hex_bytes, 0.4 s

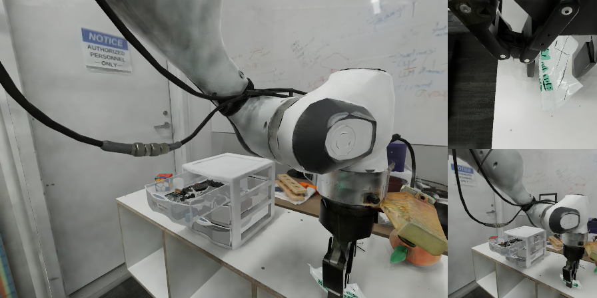R 187 304 294, 0 100 0, 65 0 76, 49. Camera 318, -1 19 98, 100 4 0

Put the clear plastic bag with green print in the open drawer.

7FA7F87FB800800800FF7
